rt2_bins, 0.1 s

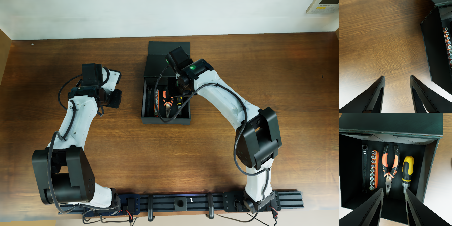R 401 2 129, 23 19 -96, 4 -98 -18, 33. L 388 248 124, 40 -10 -91, -24 -97 0, 40. Camera 23 35 914, 35 0 -94, -3 -100 -1

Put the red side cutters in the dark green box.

0 127 116 128 124 127 133 152 128 128 128 128 128 128 148
